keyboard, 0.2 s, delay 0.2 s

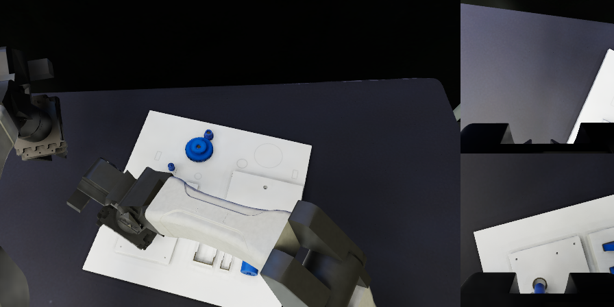R -156 770 256, -34 92 19, 49 0 87, 13. L -321 684 382, -8 91 41, 98 0 20, 24. Camera 820, 0 87 49, 100 0 0

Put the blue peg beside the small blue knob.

R> s1 x13
